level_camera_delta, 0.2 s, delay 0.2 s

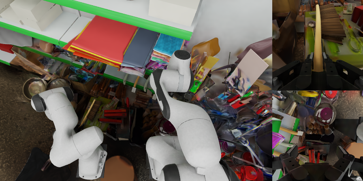R 198 850 441, -1 100 -2, -2 -2 -100, 85. L -477 1428 393, 28 60 75, 94 0 -35, 17. Camera 1492, 1 89 46, 100 -1 0

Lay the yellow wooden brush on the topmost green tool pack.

L500504499500499500526
